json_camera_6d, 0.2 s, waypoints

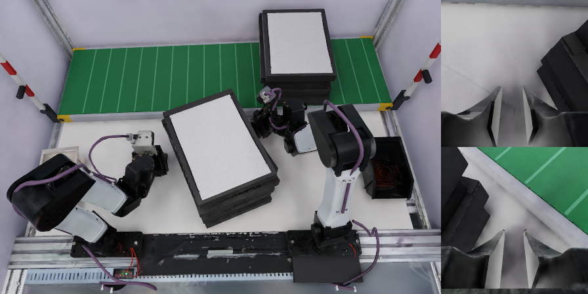R 101 -83 1080, -71 -35 61, 67 -60 44, 25. L -194 27 1034, 13 -63 77, 98 -3 -18, 26. Camera 953, -4 -46 -89
{"right": {"position": [0.101, -0.083, 1.080], "rotation": [-0.212, -0.725, -0.655, 0.672, -0.595, 0.441], "gripper": 0.025}, "left": {"position": [-0.194, 0.027, 1.034], "rotation": [-0.136, -0.778, -0.613, 0.983, -0.027, -0.183], "gripper": 0.026}}

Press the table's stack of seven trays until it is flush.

{"right": {"position": [0.098, -0.078, 1.079], "rotation": [-0.214, -0.736, -0.643, 0.674, -0.588, 0.448], "gripper": 0.025}, "left": {"position": [-0.188, 0.027, 1.035], "rotation": [-0.143, -0.786, -0.601, 0.981, -0.033, -0.190], "gripper": 0.025}}
